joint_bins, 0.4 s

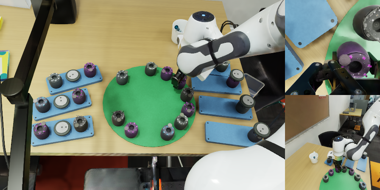R joints -38 65 30 -100 -57 147 -23, 585 -58 32, -3 1 -100, -76 65 3, 52. Camera -12 202 877, 53 -10 -84, -5 -100 9

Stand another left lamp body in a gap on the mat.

128 128 128 127 127 129 130 37
